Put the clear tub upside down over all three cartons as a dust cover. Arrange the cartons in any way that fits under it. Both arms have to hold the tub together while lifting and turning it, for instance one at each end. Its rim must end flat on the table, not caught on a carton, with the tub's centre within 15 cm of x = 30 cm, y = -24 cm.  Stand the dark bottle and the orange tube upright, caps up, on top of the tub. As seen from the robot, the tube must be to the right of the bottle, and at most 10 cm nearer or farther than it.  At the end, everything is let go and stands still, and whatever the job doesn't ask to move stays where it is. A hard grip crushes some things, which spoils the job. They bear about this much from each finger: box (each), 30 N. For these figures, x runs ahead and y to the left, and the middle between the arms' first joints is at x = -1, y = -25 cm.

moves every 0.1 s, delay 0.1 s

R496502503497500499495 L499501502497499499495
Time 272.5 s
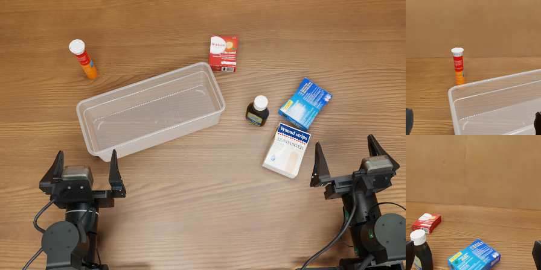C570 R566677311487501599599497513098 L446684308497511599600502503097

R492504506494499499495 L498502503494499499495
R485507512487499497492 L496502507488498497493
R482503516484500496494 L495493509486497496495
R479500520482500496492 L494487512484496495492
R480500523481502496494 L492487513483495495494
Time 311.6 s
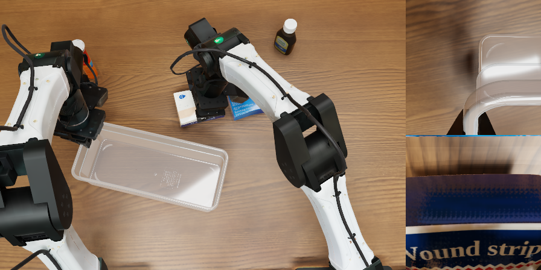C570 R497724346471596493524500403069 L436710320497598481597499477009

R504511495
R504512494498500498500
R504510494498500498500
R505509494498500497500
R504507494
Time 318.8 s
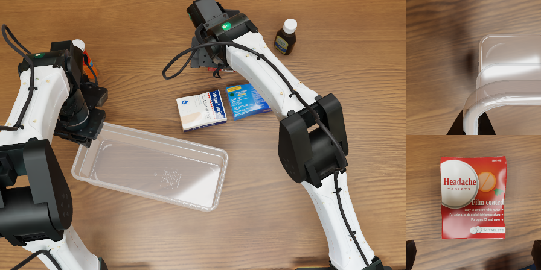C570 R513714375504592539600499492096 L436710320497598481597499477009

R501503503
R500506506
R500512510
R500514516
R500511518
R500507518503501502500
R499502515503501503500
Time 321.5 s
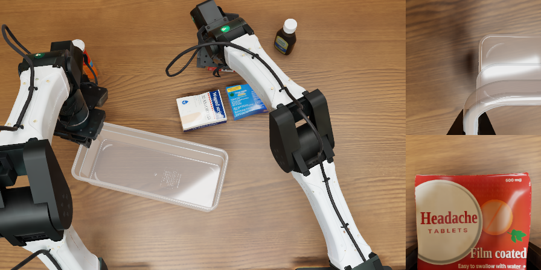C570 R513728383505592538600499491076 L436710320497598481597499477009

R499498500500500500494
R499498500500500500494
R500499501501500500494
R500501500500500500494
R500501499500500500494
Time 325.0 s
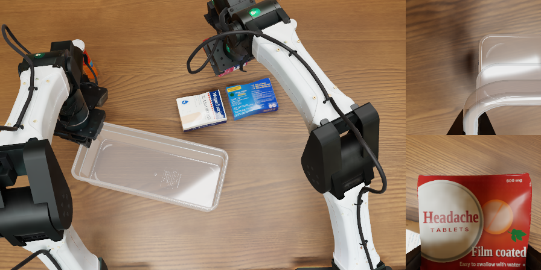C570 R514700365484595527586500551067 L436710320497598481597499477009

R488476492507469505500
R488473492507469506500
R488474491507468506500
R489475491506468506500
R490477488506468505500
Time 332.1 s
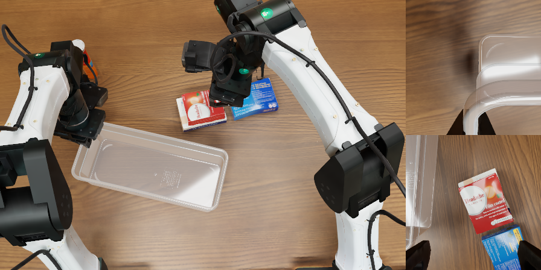C570 R507686338466594498520509598072 L436710320497598481597499477009

R511506468489529493500
R511505468490529493500
R511506469490529494494
R512507469490529494494
R512507469490529493494
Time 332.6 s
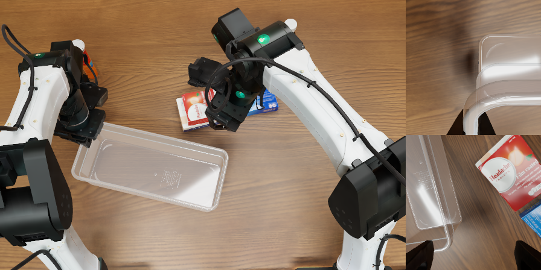C570 R510690326472596494550521584066 L436710320497598481597499477009

R511507469490529493500
R509507471490528493495
R509506473489528493500
R507505477489528493495
R505504479488527492500
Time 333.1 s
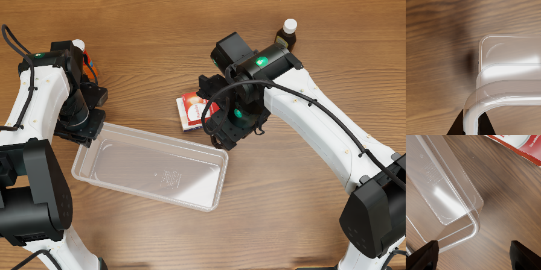C570 R512693316476596488575527560059 L436710320497598481597499477009

R504503479487527492495
R502504479486526492500
R501505480485526492500
R500506480484526492500
R498507482484526492494
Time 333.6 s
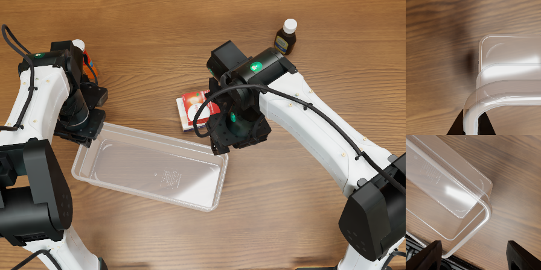C570 R512693310479596480591527531055 L436710320497598481597499477009

R497509482484526492494
R496508483484525492494
R497507483485523492500
R498506486488519493500
R498506487489517494500
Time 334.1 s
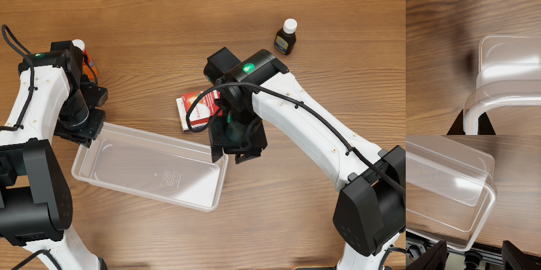C570 R511695305478593470597523500047 L436710320497598481597499477009

R499506486489517494500
R500507485488516493500
R501508485488514493500
R502510485489512493500
R503509488491508494500
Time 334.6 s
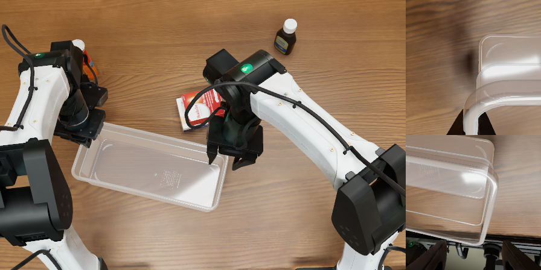C570 R510694303475591466596519481047 L436710320497598481597499477009

R504509489493505495500
R504509490494503496500
R504509491495502496500
R505509491495502496500
R505509491496502496500
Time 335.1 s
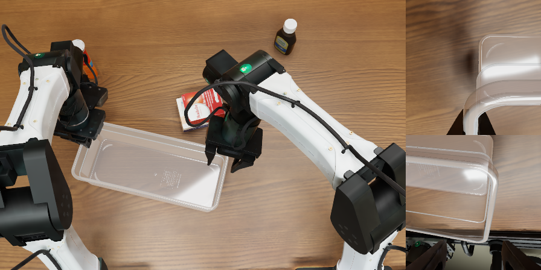C570 R509695302475590464596518477047 L436710320497598481597499477009

R504507493497501496500
R502504496498500498500
R501502498
R502501499
hold
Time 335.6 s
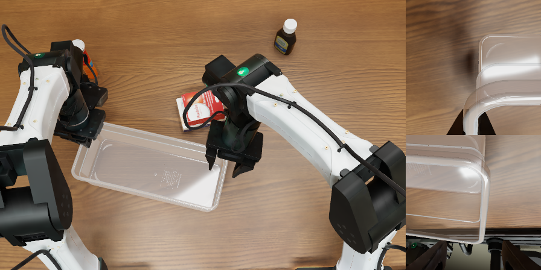C570 R510697300477589462596514476047 L436710320497598481597499477009

hold
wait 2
R501504500
R502509500
R502516500
R502519502
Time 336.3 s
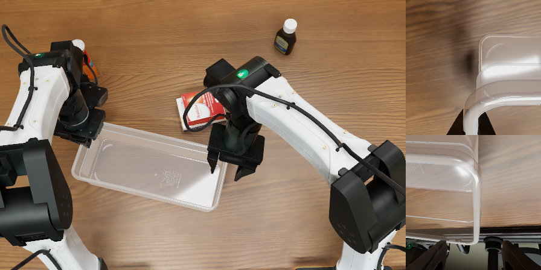C570 R511699299478589460596512476047 L436710320497598481597499477009

R501516503
R501514503
R500513504
R500513504
R499512504
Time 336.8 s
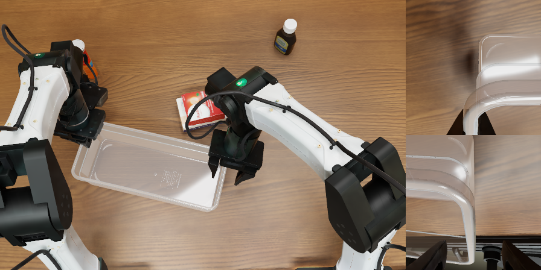C570 R512705298478589460596512476047 L436710320497598481597499477009

R499511504
R499510504
R500510504
R500509504
R500506504
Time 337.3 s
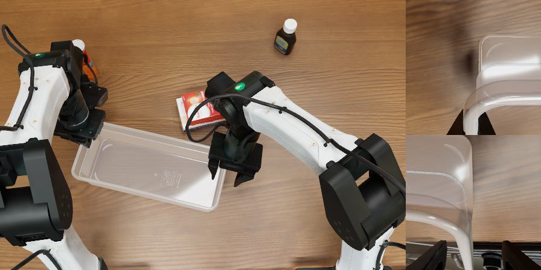C570 R512709298478589460596512476047 L436710320497598481597499477009

R499503504
R499502505502500501460
R499502505502500501460
R500501503501500500476
R503501502501500498492
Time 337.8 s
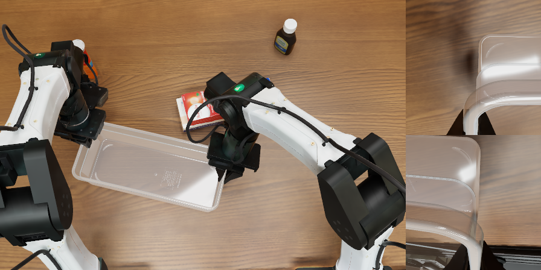C570 R510709299476589460596515476009 L437710320497598481597498477009

R502501502501500498492
R502501502501500498492
R502501502
R502501502
R502501502
R502501502
R502501502
R502501502
R502501502
R502501502
R502501502
R502501502
R502501502
R501501502
R501501502
R501497501 L500496500
R501492500 L500492500
R502483501502500500492 L501482500502500500492
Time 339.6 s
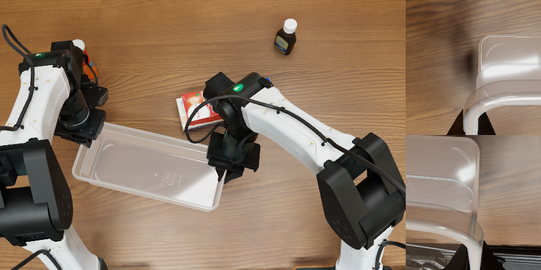C570 R511709299478589461596514477009 L437710320497598481597498477009

R502474502504499501492 L501472500504499500492
R504465505508496502492 L503462497509497500492
R507458508513494503492 L504455495514495499492
R512454510518492504492 L509452491519493498492
R517454509520490503492 L513455486521491497492
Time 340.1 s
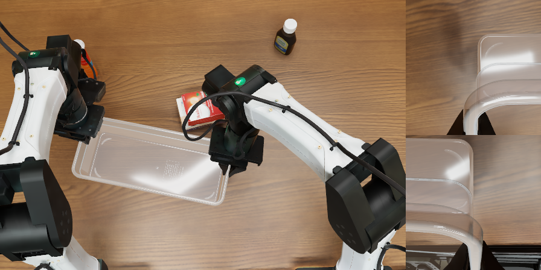C570 R514701302484594470598512483008 L439698319497600492598502482009

R519456509521489502493 L516460482521491496492
R520456509521489501492 L517464483521491496492
R520457509521489501493 L518466484521491496492
R520458509521489501493 L518468484522491496492
R520465508522489502493 L518475484522492497492
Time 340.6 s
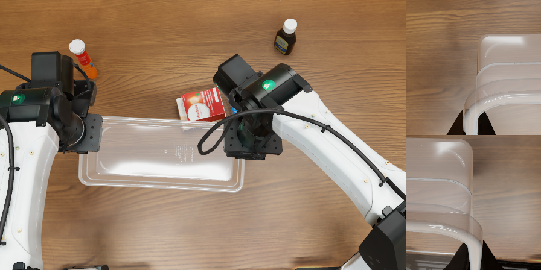C570 R521688308489599497599511502008 L445684312498598521600502498009

R519473507522490503493 L517481485522492498492
R518489502521491504493 L515493485521493500492
R516501499520491505493 L513503484520494501492
R515510497519491506493 L512511483520494502492
R515513497519491506493 L512514483520494503492
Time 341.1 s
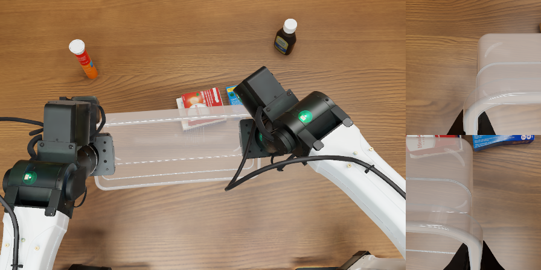C570 R527685313486595529598510515008 L451681308494585553600502508009

R515515497519491506493 L511516484520494503492
R514516497519491506493 L511517485520494504492
R513516498519490505493 L509518485520493504492
R512516499520490505493 L508519485520492505492
R511516500520490504493 L507520486520492505492
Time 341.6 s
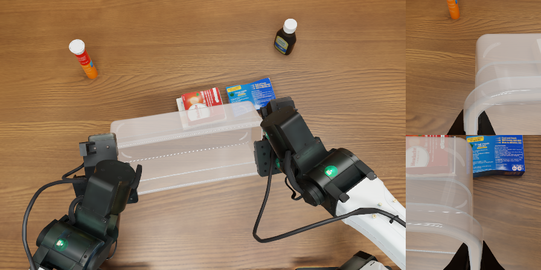C570 R533694315478580555596509526008 L458687302487563576599502515009

R511516500521490504493 L507521487521491505492
R510515502521490504493 L506522488522491505492
R510515502522489503493 L506521488522491504492
R509516502520489502493 L505522489522491504492
R509515502519489501493 L504522490520491503492
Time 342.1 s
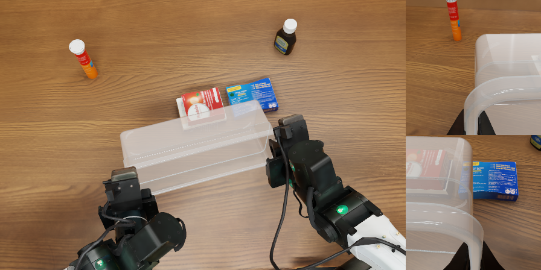C570 R538702318469558575594506534008 L464696298478536591598503522009

R504509500513490500493 L499516493515492501492
R501509498508491499493 L496514495511493500492
R498507498506491499493 L493513496507495501492
R499510497504492499493 L493513496506495501492
R498508495503492499493 L492510497504496501492
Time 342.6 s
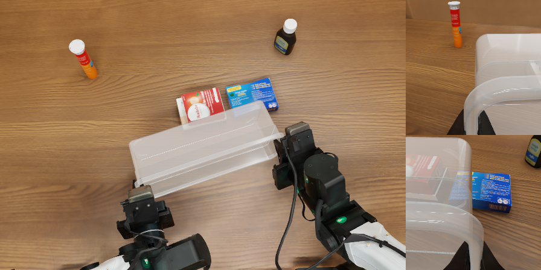C570 R540706321465548581592501539008 L467702297474524593596501527009

R498508494500493499493 L493509498502497500492
R498508494498494499493 L492507500500498501492
R499509494497494499493 L492509500498498501492
R498509494497494499493 L491508500497498501492
R497508495497494499493 L490508500497497501492
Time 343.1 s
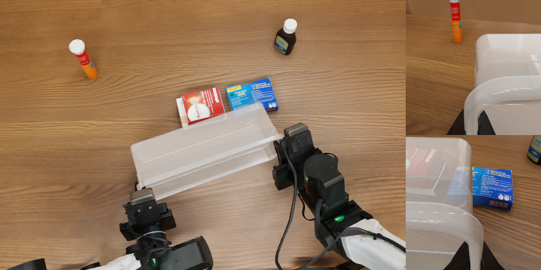C570 R540709320465550579592501539008 L468706296474526593596500527009

R497507495497494498493 L490508500497497501492
R497504496498494498493 L490506500499497501492
R496501496499494499493 L490504500500497501492
R496499497500494499493 L489502500501497502492
R496499497500494499493 L489501500501497502492
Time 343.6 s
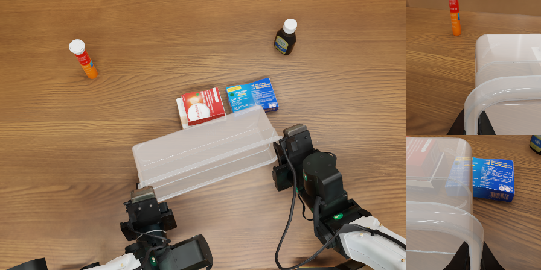C570 R541711320466553578592502539008 L468707296474530592596500527009

R496498497501494499493 L489501500501497502492
R496498497501494500493 L489500500501497502492
R496498497501494500493 L489500500501497502492
R496498497501494500493 L490500500502497502492
R496498497501495499493 L490499500502497502492
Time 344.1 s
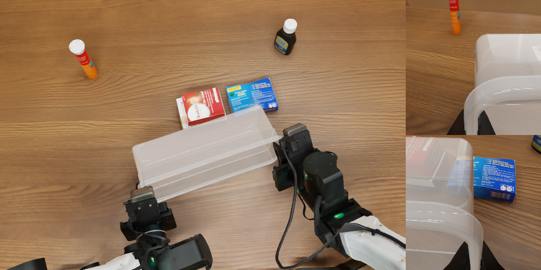C570 R541711320465553577592502540008 L468708296474530592596500527009

R496499497501495499493 L490499499502497502492
R496498497501496499493 L490499500502497502492
R496499497501496499493 L491499500502497502492
R497499497501496499493 L491499500502497502492
R497499497501496499493 L490499500502497502492
R497499497501496499493 L491499500502497502492
R496499497501496499493 L490499500502497502492
R497499497501496499493 L490499500502497502492
R498499497501497500540 L493499500501498502540
R499499498500498500540 L495500500501498501540
R498499499500499501539 L502502499499501500538
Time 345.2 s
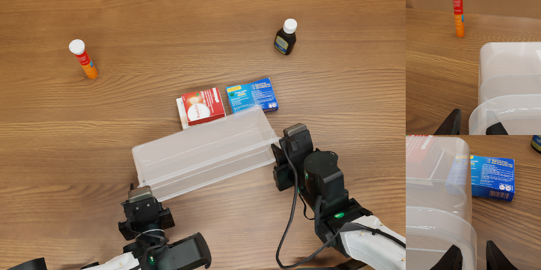C570 R542712320467554577592500539046 L466706297471526592595499531046

R494497499500498502514 L508506499495504499513
R492496499501497503507 L509508498494504500506
R491495499501497504500 L508509498493504500500
R491493493499496504500 L508509496490505500500
R492491488498496504500 L509508494487506499500
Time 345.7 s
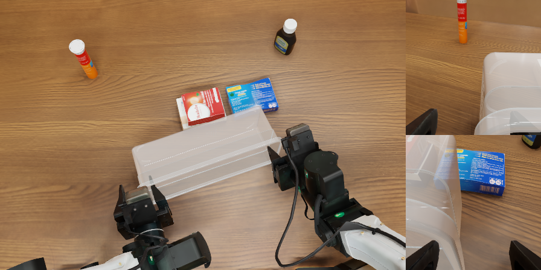C570 R544714320471558577593498536059 L465705297470525592595499531059

R494484480497495504500 L512507491481508495500
R495479475497494504500 L517507489476509491500
R499477481497489505495 L521507486472511488500
R502476491498483505495 L521509484469512488500
R503476499498475505492 L521509482467513489500
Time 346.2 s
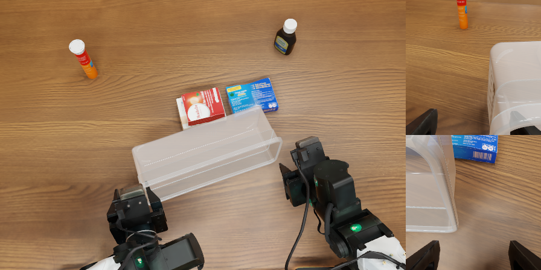C570 R553713310476569568594498535056 L464704293476544587596501527059

R500476501499466504494 L523509480466514490500
R498475503501460505492 L523507479468517490500
R497476504502457505495 L522505479470520490500
R497475506504456505493 L520500481474526490491
R500473510507457505494 L520495482478531490491
